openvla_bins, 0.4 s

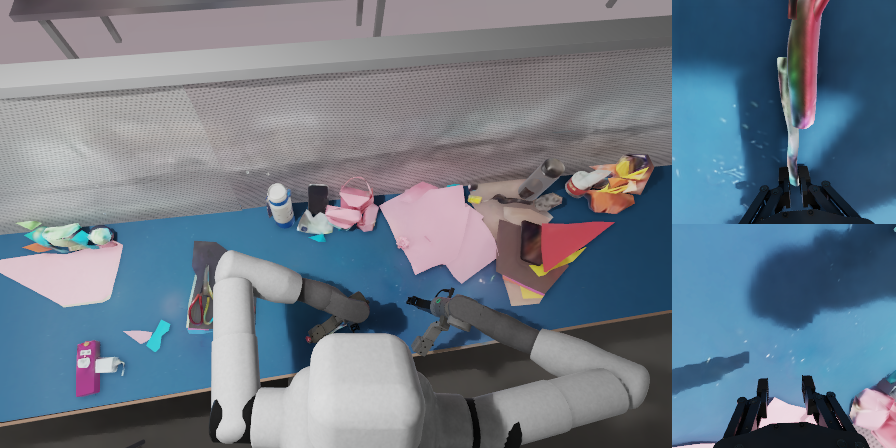R 251 254 1170, -27 12 95, -88 -43 -20, 32. L 40 324 1217, -2 40 91, -51 -79 34, 9. Camera 1256, 1 -40 -92

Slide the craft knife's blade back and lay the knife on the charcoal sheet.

120 134 128 129 127 139 113 127 113 135 129 104 75 0
